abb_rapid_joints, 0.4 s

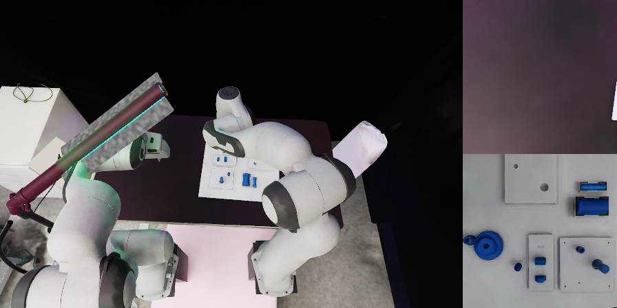R joints 49 -4 -26 -135 -3 132 165, 459 -63 252, 1 0 -100, -99 10 -1, 76. L joints 1 -38 0 -159 -1 121 46, 331 256 299, 0 -2 -100, 1 -100 2, 78. Camera -139 -40 1236, 46 -3 -89, -3 -100 2
T_ROB_R: MoveAbsJ [48.6,-3.8,-26.2,-134.9,-2.8,132.0,165.2], vmax, fine, tool0;
T_ROB_R: g_MoveTo 75.5;
T_ROB_L: MoveAbsJ [0.9,-37.6,0.4,-158.5,-0.6,120.7,46.1], vmax, fine, tool0;
T_ROB_L: g_MoveTo 78.0;

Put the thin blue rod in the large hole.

Stop;
